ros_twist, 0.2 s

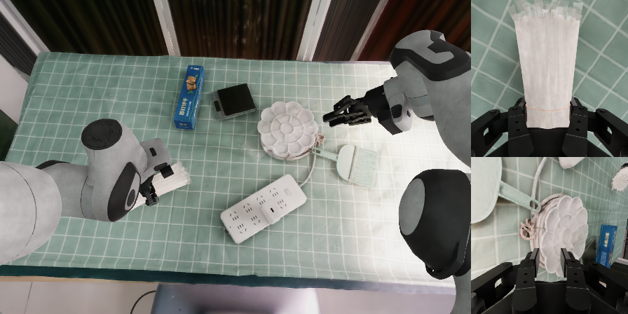R 657 -285 81, 0 73 -69, 0 69 73, 28. L 466 214 42, 1 0 -100, -88 -47 -1, 45. Camera 209 -24 860, 40 1 -92, 0 -100 -1

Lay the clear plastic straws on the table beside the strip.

right_twist: {linear: {x: -0.001, y: 0.000, z: -0.002}, angular: {x: 0.00, y: 0.00, z: 0.00}}
right_gripper: {position: 0.028}
left_twist: {linear: {x: -0.001, y: 0.000, z: -0.002}, angular: {x: 0.00, y: 0.00, z: 0.00}}
left_gripper: {position: 0.005}
